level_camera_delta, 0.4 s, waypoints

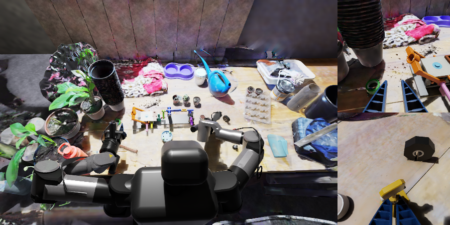R 332 1126 574, 45 71 54, 77 0 -64, 5. L -295 983 490, 6 32 94, 100 2 -7, 21. Camera 1154, 1 86 51, 100 -1 0

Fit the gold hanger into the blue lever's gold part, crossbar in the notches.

R498456500500500500495 L500500500500500500499
